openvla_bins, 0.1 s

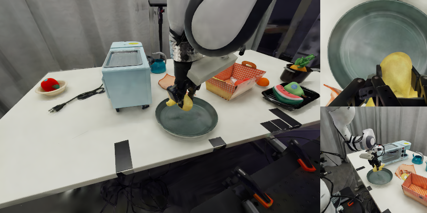R 92 -17 467, 12 71 69, -81 47 -35, 43. Camera 387, -3 -79 -62

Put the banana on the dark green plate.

127 130 128 128 128 128 8
